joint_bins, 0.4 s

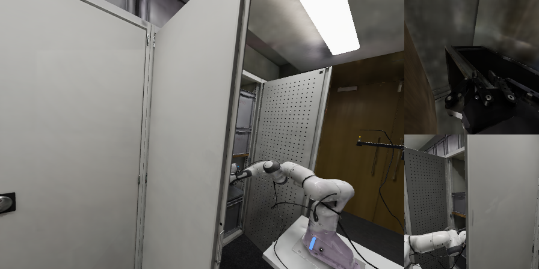R joints -25 85 41 -55 -44 182 -98, 928 -1 290, 82 21 -54, -52 -14 -84, 37. Camera -140 973 867, 80 -59 -9, -58 -81 9

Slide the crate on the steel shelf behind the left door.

129 128 127 128 128 128 129 109
